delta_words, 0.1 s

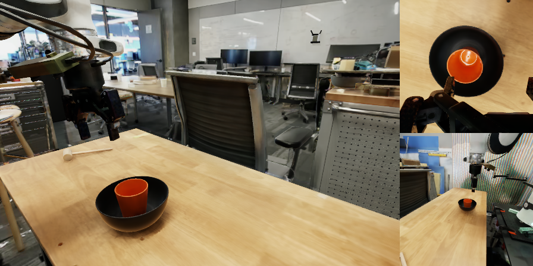R -220 177 459, 13 99 -6, -90 14 42, 83. Camera 389, 0 33 94, 100 0 0

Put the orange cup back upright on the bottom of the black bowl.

R right 2 away 1 tipaway 0
